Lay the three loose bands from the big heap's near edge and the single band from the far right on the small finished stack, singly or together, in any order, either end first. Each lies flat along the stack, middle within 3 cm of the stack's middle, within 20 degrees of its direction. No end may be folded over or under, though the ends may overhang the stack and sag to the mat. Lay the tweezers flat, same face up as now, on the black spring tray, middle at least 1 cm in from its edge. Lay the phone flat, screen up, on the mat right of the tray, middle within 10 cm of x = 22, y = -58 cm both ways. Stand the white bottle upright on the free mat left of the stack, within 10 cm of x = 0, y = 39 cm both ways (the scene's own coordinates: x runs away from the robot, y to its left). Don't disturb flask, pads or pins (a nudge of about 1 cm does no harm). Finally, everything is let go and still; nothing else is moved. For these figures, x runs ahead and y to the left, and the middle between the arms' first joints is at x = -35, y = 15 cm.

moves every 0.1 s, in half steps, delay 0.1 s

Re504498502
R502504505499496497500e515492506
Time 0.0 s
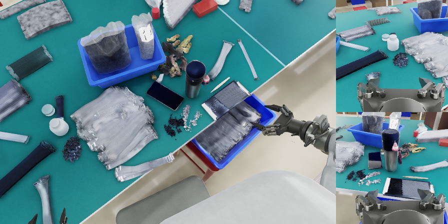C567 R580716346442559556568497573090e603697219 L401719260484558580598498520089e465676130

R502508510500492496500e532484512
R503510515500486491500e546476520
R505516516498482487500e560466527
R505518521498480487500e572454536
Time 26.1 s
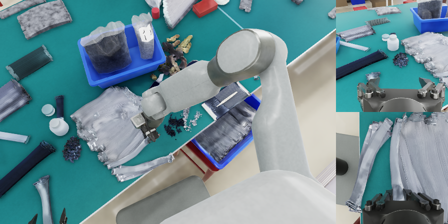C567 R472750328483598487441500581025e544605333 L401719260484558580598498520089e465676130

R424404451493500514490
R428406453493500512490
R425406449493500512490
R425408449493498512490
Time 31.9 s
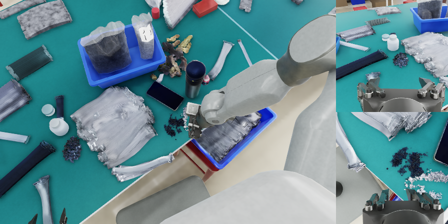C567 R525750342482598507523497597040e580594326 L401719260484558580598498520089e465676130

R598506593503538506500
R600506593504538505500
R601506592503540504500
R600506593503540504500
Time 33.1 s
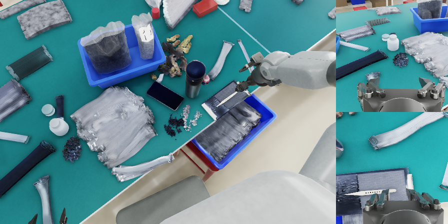C567 R582753397486596526587499550040e606610320 L401719260484558580598498520089e465676130

R599510582502534501500
R583510569502528501500
R565508557502522501500
R546506538501516498500e474522520
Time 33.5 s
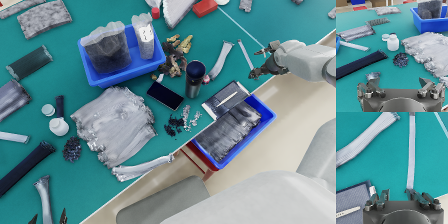C567 R599755412490595529595501530040e603617323 L401719260484558580598498520089e465676130

R530504525501510498500e475512516
R512504511
R508502502
hold
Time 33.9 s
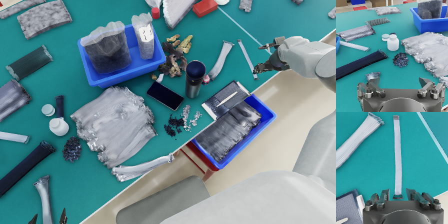C567 R603755415492595530597500526040e600620325 L401719260484558580598498520089e465676130

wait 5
R499506506
R499510515
R498518526
R497522532
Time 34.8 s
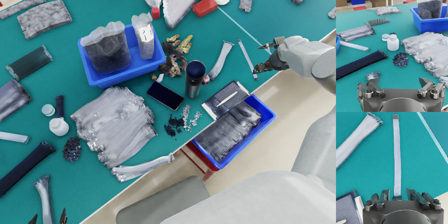C567 R603757418492595530597500526040e598623327 L401719260484558580598498520089e465676130

R497526523
R500528513
R500524504
R500520500e479516509
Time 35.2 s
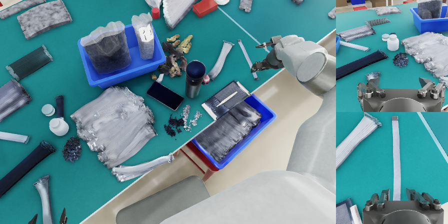C567 R602762421492595530597500526040e593629329 L401719260484558580598498520089e465676130

R497510501e485506508
R503504499
hold
hold
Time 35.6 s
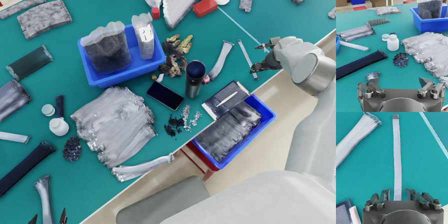C567 R602762421492595530597500526040e592630330 L401719260484558580598498520089e465676130

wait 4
R501502498500500500460
R501502498500500500460
R500502500500500500473
R500502500500500500480
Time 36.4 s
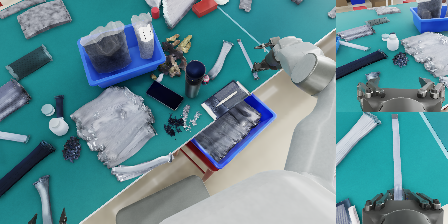C567 R602762421492595530597500526020e592630330 L401719260484558580598498520089e465676130

R500502500500500500480
R500500500500500500480
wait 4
R499488502
R498474504
R496444512504498502490
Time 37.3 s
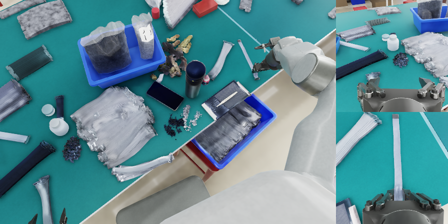C567 R602760421492595530596499527020e593626329 L401719260484558580598498520089e465676130

R498420517507498504490
R496392520509498505490
R493376521509498505490
R489374512507490504490
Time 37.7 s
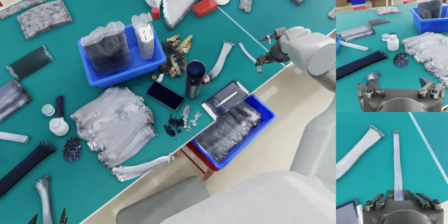C567 R601743423491594533596499529020e597615326 L401719260484558580598498520089e465676130

R486380501505482503490
R482386483501472503490
R479386471497462501490
R472394458496456498490
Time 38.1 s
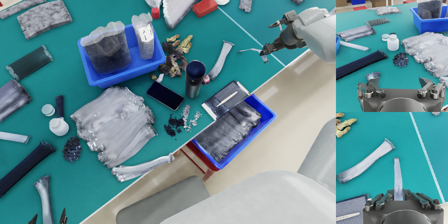C567 R599722418484594529587500549020e602600319 L401719260484558580598498520089e465676130

R460400452497452496490
R436426437496448495490e526450455
R422446429497444494490e532462452
R395468420498444499490
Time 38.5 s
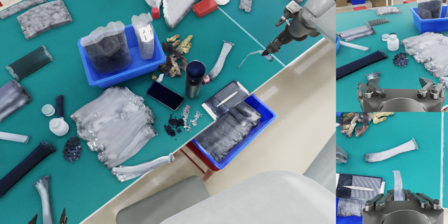C567 R589708405481597518562498578020e604589312 L401719260484558580598498520089e465676130

R392482413499444497490
R391488406497442494490
R395488408497442494490e511484479
R395490408497442494490e513494484
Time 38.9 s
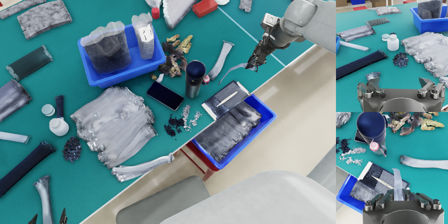C567 R569706386481598507524498597020e604582307 L401719260484558580598498520089e465676130

R382490411496444498490
R385492410496454498490
R387492411498464499490e484486501
R383496409499478502490e491492500
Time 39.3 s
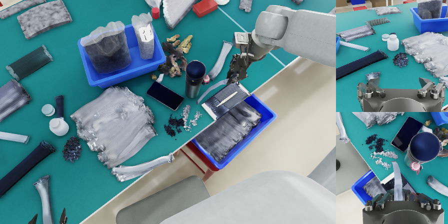C567 R544706366482598498491500600020e602579306 L401719260484558580598498520089e465676130

R376494410500490504490
R377496408500492504490
R377498408497490505490
R377500408497490505490e428468516
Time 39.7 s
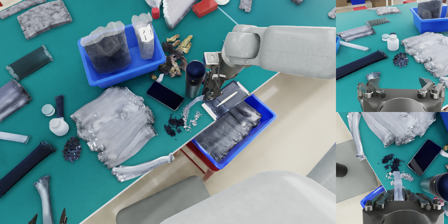C567 R522705351479598497487500599020e596576307 L401719260484558580598498520089e465676130

R380502410498490504490e410460516
R385502410500490500490
R383502409499490502490
R380502405498490504490e390468507
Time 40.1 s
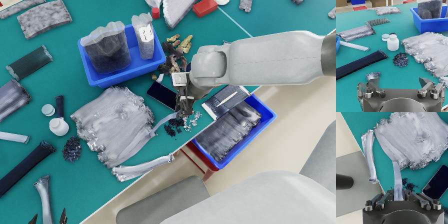C567 R497705333476597496483500599020e580571310 L401719260484558580598498520089e465676130

R381504408498490504490e375464497
R386504412502488501490
R383504409501490503490
R384504407498490504490e388494493
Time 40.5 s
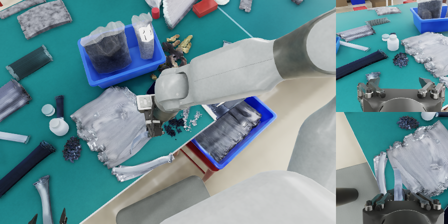C567 R473706316473596494479500598020e559568311 L401719260484558580598498520089e465676130

R386504412498490504490e390500489
R401502430501492503490
R416502436501492503490
R440500455
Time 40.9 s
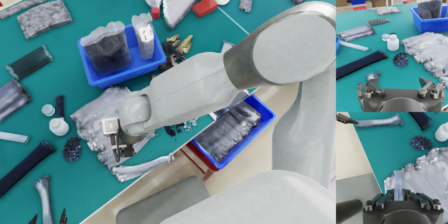C567 R452706300470595492474500597020e541569311 L401719260484558580598498520089e465676130

R460500470e474518511
R478500486e494516515
R489498492
R496496500
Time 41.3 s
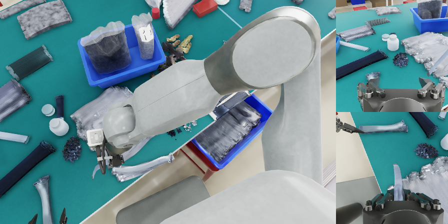C567 R448707297471595492473500596020e537571311 L401719260484558580598498520089e465676130

R497494501
R497496501
R497496501
R497496501
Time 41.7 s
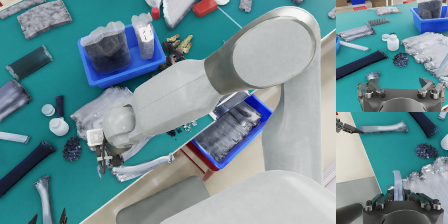C567 R448707297471595492473500596020e537571312 L401719260484558580598498520089e465676130

R497496501
hold
hold
hold
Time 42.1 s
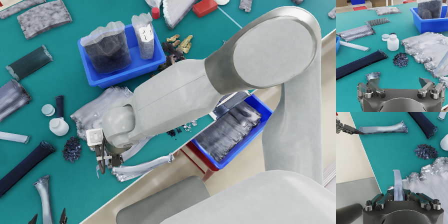C567 R448706297470595492473500596020e537571311 L401719260484558580598498520089e465676130

hold
hold
hold
hold
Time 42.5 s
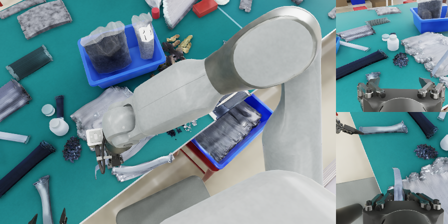C567 R448706297470595492473500596020e537571311 L401719260484558580598498520089e465676130

hold
hold
hold
hold
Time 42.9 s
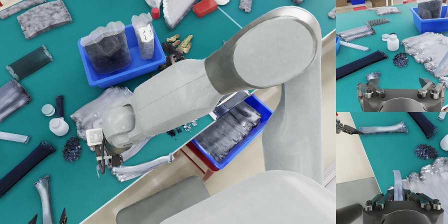C567 R448706297470595492473500596020e537571312 L401719260484558580598498520089e465676130

R510510503
R520518506
R544538512
R559550513e534528534
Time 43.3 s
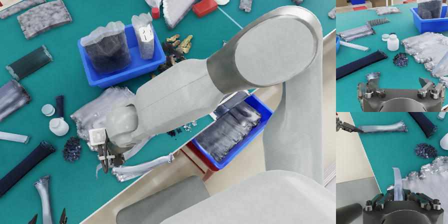C567 R453711299470595493472499596020e541573314 L401719260484558580598498520089e465676130

R573554516e546532538
R578550514
R579552517
R577556516
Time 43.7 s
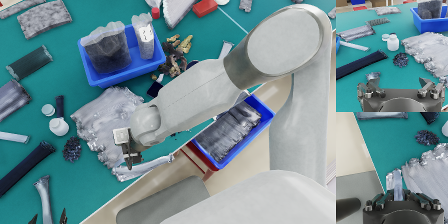C567 R465719302470595492472499596020e547577319 L401719260484558580598498520089e465676130

R573564516
R569568514
R565574510
R562576508e517552532
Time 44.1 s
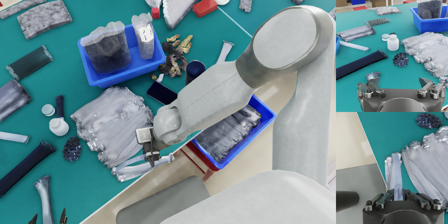C567 R477731307469595493473498596020e552584324 L401719260484558580598498520089e465676130

R554580506e510558532
R546584504
R537574504
R530562500
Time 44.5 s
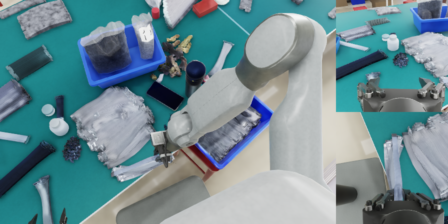C567 R486748308470595492473499596020e553595330 L401719260484558580598498520089e465676130

R521548500
R516542499
R513536500
R513534500
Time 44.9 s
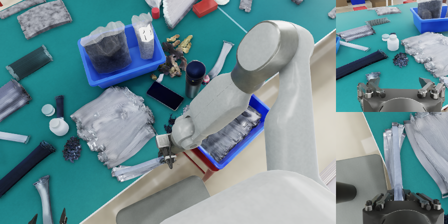C567 R488754309470595492473500596020e552600332 L401719260484558580598498520089e465676130

R510522498
R506510497
R504504497
R502502496
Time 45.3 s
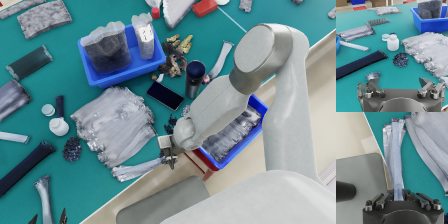C567 R489757309470595492473500596020e551603333 L401719260484558580598498520089e465676130

R502502496
hold
hold
hold
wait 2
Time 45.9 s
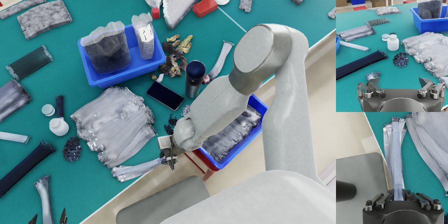C567 R489757309470595492473500596020e551603333 L401719260484558580598498520089e465676130

hold
hold
hold
hold
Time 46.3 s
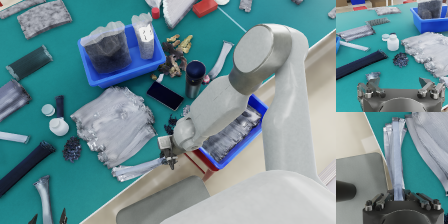C567 R489757309470595492473500596020e551603333 L401719260484558580598498520089e465676130

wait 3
R500498500500500500540
R500498500500500500540
R499482502500500500540
R501466503500500500540
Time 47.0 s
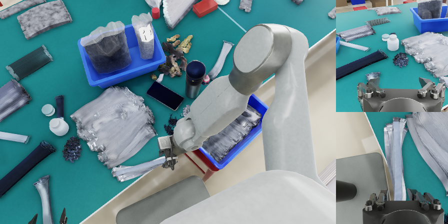C567 R490755308471595491473500596065e552600332 L401719260484558580598498520089e465676130

R498448517500504500530
R498436530502506501518
R493452573502518501506
R493474603500530500500
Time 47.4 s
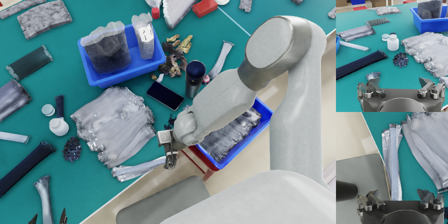C567 R490746313471595492478501598088e556595330 L401719260484558580598498520089e465676130

R493486634503538499500
R495488642503540499500
R495490647503540499500
R493490646501540498500
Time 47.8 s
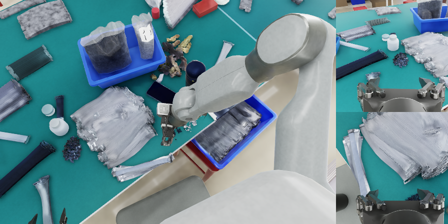C567 R489744340472596501506501600089e560595330 L401719260484558580598498520089e465676130

R492494643501540498500
R492496643503540499500
R494514635501540498500
R492530631501538498500
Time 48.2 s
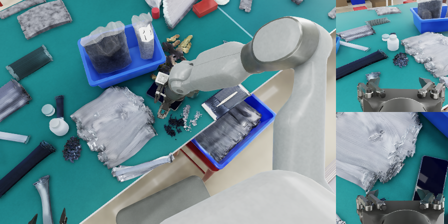C567 R489744368475596509535501594089e557600332 L401719260484558580598498520089e465676130

R493540607501532498500e447550515
R494540585501526498500e445546510
R499532558501516498500
R500522538501510498500
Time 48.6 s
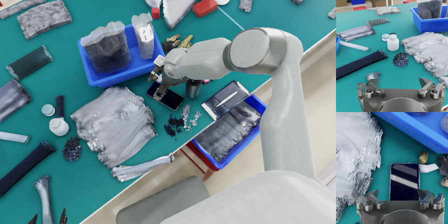C567 R488752387478597514553500585089e550609334 L401719260484558580598498520089e465676130

R500510518
R497502505
hold
hold
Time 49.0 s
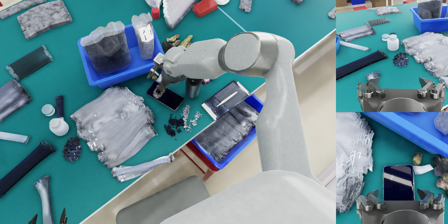C567 R488753389479597514554499584089e548612335 L401719260484558580598498520089e465676130

hold
R499510502
R500522504
R502532505
R503534504
R502530501
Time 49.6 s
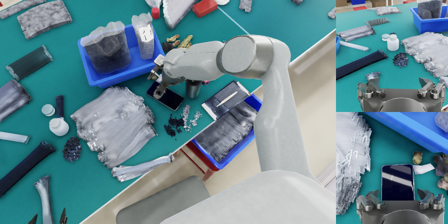C567 R488758390479597514555499584089e547615335 L401719260484558580598498520089e465676130

R500526500e480514499
R499520502e480510499
R504516502
R502510501
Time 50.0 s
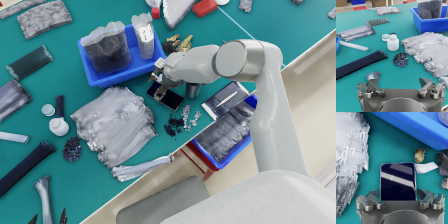C567 R488762390479597514554500584089e545618335 L401719260484558580598498520089e465676130

R500504500
hold
hold
hold
R501500503500500500460
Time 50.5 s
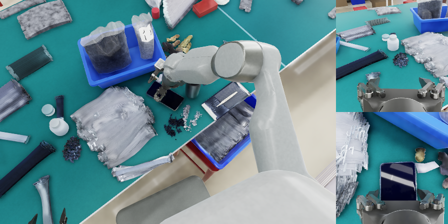C567 R488763389479597514554500584089e544618335 L401719260484558580598498520089e465676130

R502500501500500500460
R500500500500500500460
R500500500500500500460
R500500500500500500460
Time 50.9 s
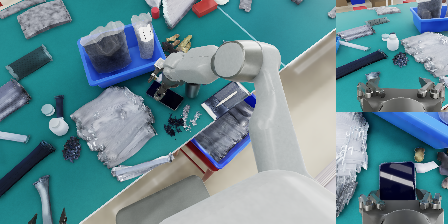C567 R488763390479597514554500584081e544618335 L401719260484558580598498520089e465676130

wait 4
R496486498
R494472499
R484440501
R478416504
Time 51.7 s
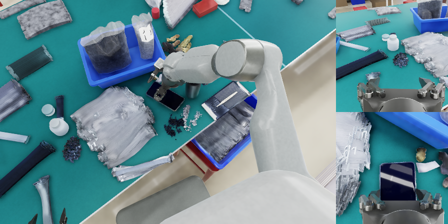C567 R488759388480597513554500584081e545614335 L401719260484558580598498520089e465676130

R486422484502498501490
R499438463501494503490
R521466430499490502490
R539480417502488501490e532440483
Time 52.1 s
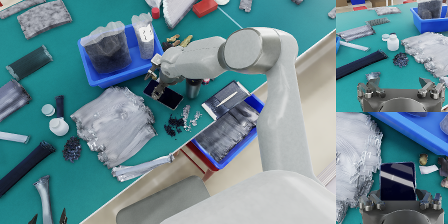C567 R487747381478597514551499586081e549603332 L401719260484558580598498520089e465676130

R554488397500486500490e537442481
R563488393498486499490
R584490409497484501490
R605490429500482500490
